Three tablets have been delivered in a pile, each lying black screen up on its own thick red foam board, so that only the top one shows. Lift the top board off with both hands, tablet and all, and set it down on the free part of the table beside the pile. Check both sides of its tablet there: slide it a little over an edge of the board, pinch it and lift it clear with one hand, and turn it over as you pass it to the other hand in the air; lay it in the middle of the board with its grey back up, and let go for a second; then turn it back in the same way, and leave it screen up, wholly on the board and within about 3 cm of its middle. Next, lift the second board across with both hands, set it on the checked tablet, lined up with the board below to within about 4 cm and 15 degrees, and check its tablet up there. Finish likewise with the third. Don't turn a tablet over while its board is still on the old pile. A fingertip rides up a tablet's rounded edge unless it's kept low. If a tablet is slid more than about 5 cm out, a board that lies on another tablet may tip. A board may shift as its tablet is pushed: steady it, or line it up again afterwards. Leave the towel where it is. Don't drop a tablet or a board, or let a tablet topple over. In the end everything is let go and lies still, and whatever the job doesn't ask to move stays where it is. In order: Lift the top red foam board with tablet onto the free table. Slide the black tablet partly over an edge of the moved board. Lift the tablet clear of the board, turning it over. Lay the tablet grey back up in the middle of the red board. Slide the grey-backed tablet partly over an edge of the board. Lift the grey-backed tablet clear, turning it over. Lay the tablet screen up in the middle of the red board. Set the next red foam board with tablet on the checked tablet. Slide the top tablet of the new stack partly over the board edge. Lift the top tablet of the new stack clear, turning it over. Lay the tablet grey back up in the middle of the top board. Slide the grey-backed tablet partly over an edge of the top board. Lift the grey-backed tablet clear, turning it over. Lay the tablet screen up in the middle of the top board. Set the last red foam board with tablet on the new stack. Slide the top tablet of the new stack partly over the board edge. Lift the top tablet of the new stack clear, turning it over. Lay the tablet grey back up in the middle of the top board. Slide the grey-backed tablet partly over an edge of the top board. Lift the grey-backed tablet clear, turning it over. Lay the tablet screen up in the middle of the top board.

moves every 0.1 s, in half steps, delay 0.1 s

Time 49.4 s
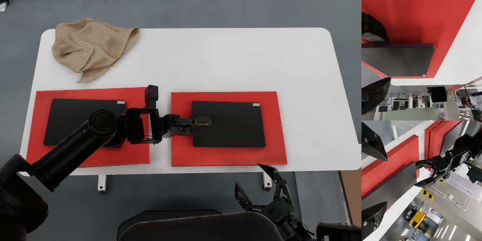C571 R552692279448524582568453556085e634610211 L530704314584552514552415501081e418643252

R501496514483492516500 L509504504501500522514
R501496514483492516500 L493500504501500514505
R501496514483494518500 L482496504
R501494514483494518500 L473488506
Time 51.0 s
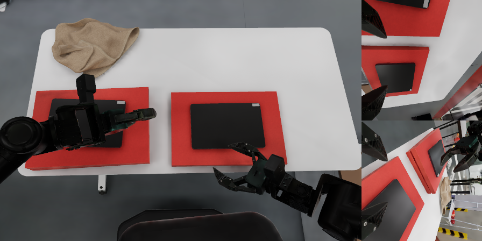C571 R530695289428548550560508580085e633612218 L480684316564568537573431501095e385621231

R394472539487490497500 L351518494514480519500
R394472539489490498500 L351518492514482519500
R394472539489490498500 L353518491516482519500
R394474539487490497500 L350520490516482519500
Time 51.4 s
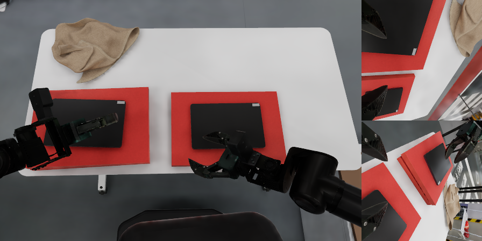C571 R508694295428559537554515582085e623628229 L445687317545568557581442505095e375599219

R397474543487490497500 L353526483513482520500
R401482542487490497500e403562581 L353526485513480520500
R404488537487490497500e398550577 L354524489514480519500
R413500531489492498500 L361528489513482520500e501474506
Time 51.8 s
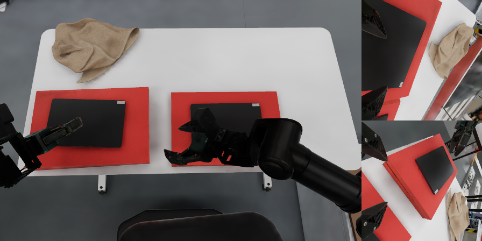C571 R490694301429566524549522584085e606640244 L416691316527566570587452511095e374585217

R423512531491494498500 L369530492512484518500e501494506
R435526520489494496500 L388532492511486514500
R439524519489494498500 L398534494511488512500
R456516516494496499500 L434526496506492509500
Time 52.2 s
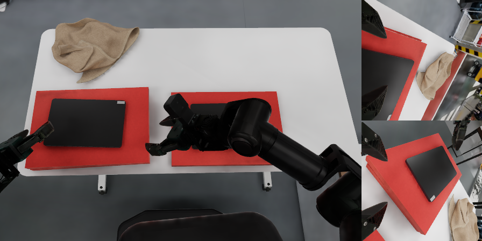C571 R477698306430569516547527584085e592644254 L392696315512561578590461517095e374585217

R470510511496498499500 L454518498503494505500
R483502506 L480504502
R491496504 L492500502
R497496503 L501496504
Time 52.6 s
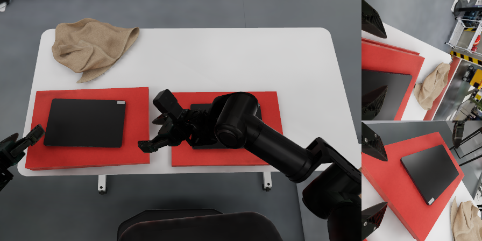C571 R474700307430570514546528584085e586644257 L386699315508561579591463519095e374588216

R498496500 L501496504
R498496502 L500496502
R497496503 L501496504
R497496503
hold
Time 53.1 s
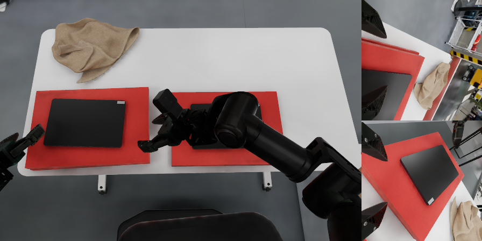C571 R474700307430570514546528584085e586644257 L386699315509560579591463519095e374588216

hold
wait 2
R499506496 L505504503500502502500
R501512494502504500500 L510510506502504502500
R500526492 L514520509502504500500
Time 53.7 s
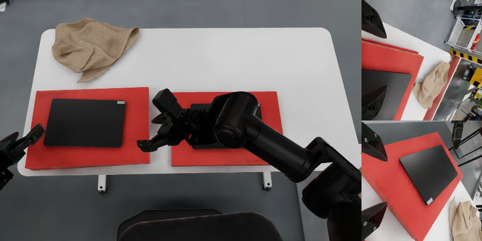C571 R473700308430570515547528584085e586644257 L386699316509560579591463517095e374589216

R499534488500504500500 L517528511500506498500
R498534492 L514528509
R496532493 L508524508
R491520496 L509518504
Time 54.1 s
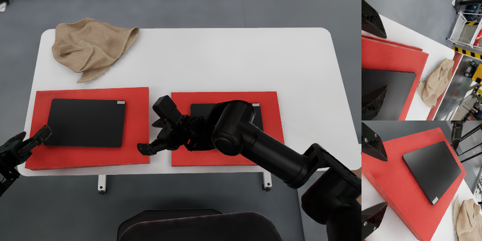C571 R473705306431570518549527583085e586646254 L389704317512560579592463514095e374596215

R487512495 L511510504
R487504497 L511502504
R489502498 L513500503
R490502500 L515498503
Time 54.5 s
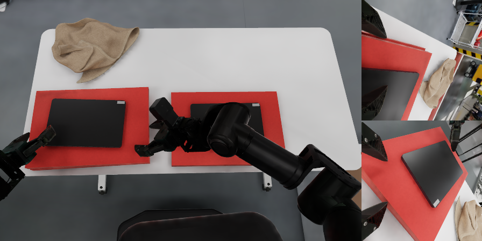C571 R470707306431570517549528583085e584647254 L391707317512560579592463515095e375599215

R485500497 L517496502
R479494496 L523494503
R470490494502498502500 L531490503
R468476495507498503500 L538480504
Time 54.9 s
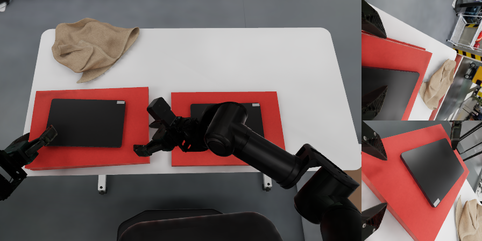C571 R470708307432571518550526583088e582647255 L391707317509561579592464517096e375599215

R465462491509498504500 L546472504
R464448487510496508500 L544462505503504495500
R464440483508494510506 L542456503503506495500
R467450481504494509500 L545464500503508493500
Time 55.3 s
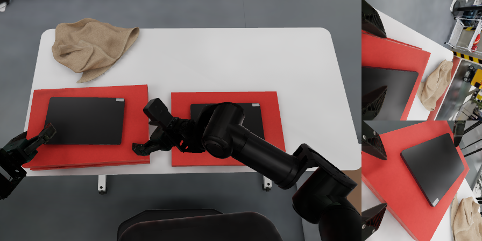C571 R469705309434571524552519584089e582647255 L391701317506561579592466519096e374594215

R469462480502496510500 L545474500503508493500
R469470480500496510500 L545484500501508494500
R469472480500494508500 L545490500500508492500
R468472483500494508500 L546492502502508491500
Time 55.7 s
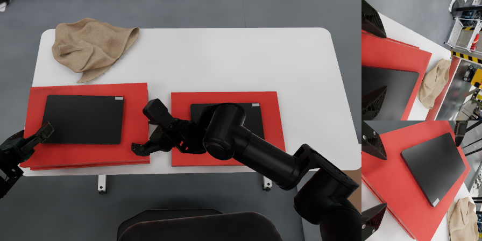C571 R469704308434571525552518584089e582647254 L391699317506562579592467519096e374591216

R468470483500494510500 L544488505505508493500
R468472483498496511500 L544488505505508493500
R468472483498496511500 L544490505503508493500
R468472483500496508500 L546492502503508493500
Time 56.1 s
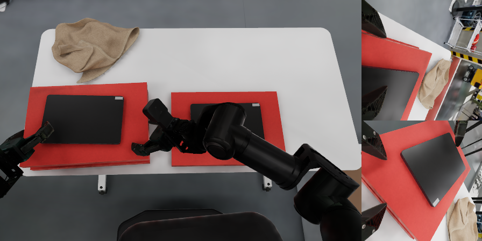C571 R469703308434571525552518584089e582647254 L391699317506561579592466519096e374591216

R468472483500494508500 L544492503503508493500
R467472481500494510500 L544492503503508493500
R465472481498494511500 L542492503503508493500
R465472481498494511500 L542492503503508493500
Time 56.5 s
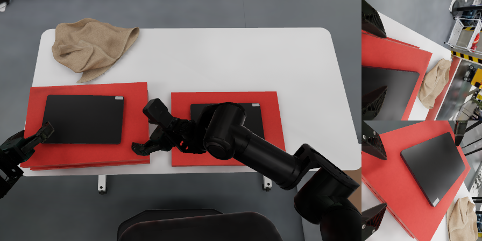C571 R470703309434571526552517584089e582647254 L392699317506561579592466519096e374591216

R467472481498494509500 L542492503503508493500
R467472481498496509500 L542492503503508493500
R465472481498496511500 L542490503503506493500
R465472481500494510500 L542490505503506493500
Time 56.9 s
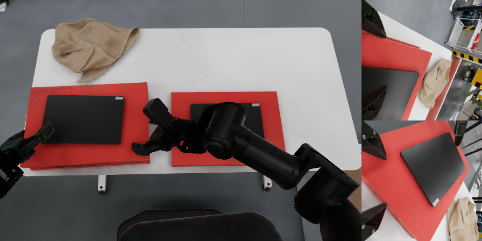C571 R470703308435571525552518584089e582647254 L392699317506561579592467519096e374591216

R465472481500494510500 L542490505503508493500
R467474481500494510500 L542490503502508491500
R467472481500494510500 L542490505504508491500
R467472481498496509500 L542490505505508493500
